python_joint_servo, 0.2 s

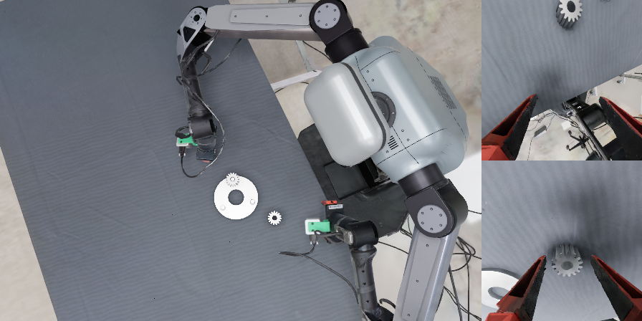R joints 16 140 -64 -26 -85 108, 370 -202 27, 0 0 -100, -50 -87 0, 62. L joints 4 131 -18 54 88 -85, 146 148 75, 7 -35 -93, -34 -89 31, 90. Camera 449 189 1406, -11 -22 -97, -91 42 1
right.servo_j([0.287, 2.442, -1.114, -0.448, -1.477, 1.886])
right.gripper.move(0.062)
left.servo_j([0.075, 2.282, -0.319, 0.942, 1.527, -1.486])
left.gripper.move(0.090)

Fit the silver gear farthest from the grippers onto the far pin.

right.servo_j([0.277, 2.445, -1.124, -0.456, -1.471, 1.877])
